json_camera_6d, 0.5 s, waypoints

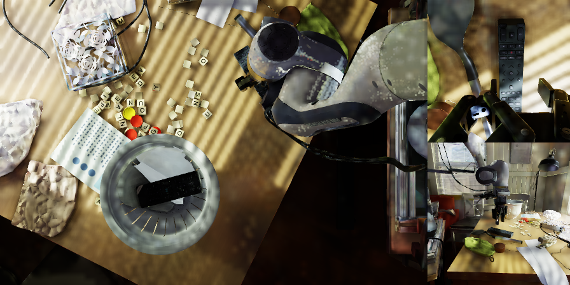R 112 -157 1243, 0 5 100, -85 53 -2, 60. Camera 1313, 0 -4 -100
{"arm": {"position": [0.112, -0.157, 1.243], "rotation": [0.530, 0.847, -0.042, -0.848, 0.529, -0.023], "gripper": 0.060}}

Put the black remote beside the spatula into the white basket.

{"arm": {"position": [0.114, -0.157, 1.305], "rotation": [0.552, 0.833, -0.032, -0.834, 0.552, -0.019], "gripper": 0.060}}
